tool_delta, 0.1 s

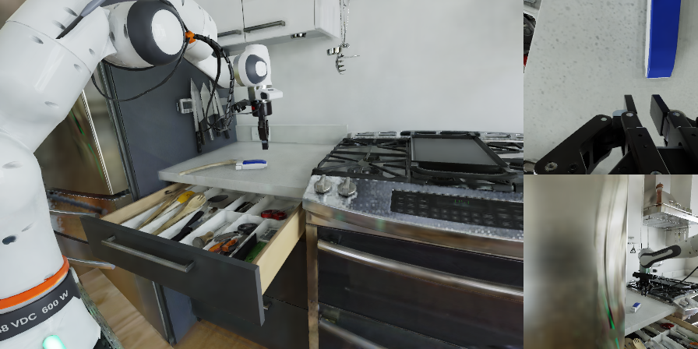R -3 212 971, 2 100 1, 12 -1 99, 21. Camera 312, -2 32 95, 100 8 0

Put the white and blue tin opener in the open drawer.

R529519499501500497541
